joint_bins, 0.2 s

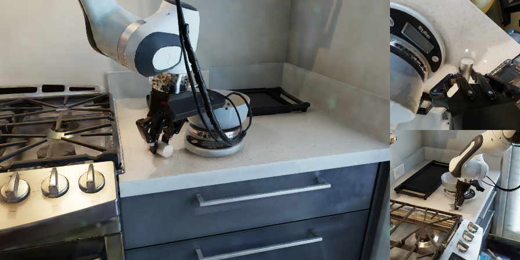R joints -28 42 14 -102 13 148 -83, 662 -137 18, 16 22 -96, -81 59 1, 32. Camera -89 -389 369, 91 19 -36, 21 -98 0

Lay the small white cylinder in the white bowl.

126 120 128 125 129 124 128 0
